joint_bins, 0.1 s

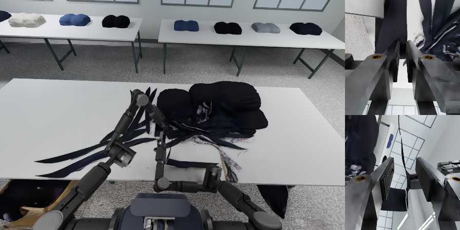R joints -46 106 12 -93 -51 95 -44, 558 28 329, 100 -2 5, -3 37 93, 31. L joints -163 -111 114 -60 -44 108 -149, 594 -4 372, 3 -50 -86, 100 9 -1, 9. Camera -53 -17 1211, 67 -1 -74, 1 -100 3

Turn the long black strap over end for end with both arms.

128 128 128 128 128 128 128 105 128 128 128 128 128 128 128 17
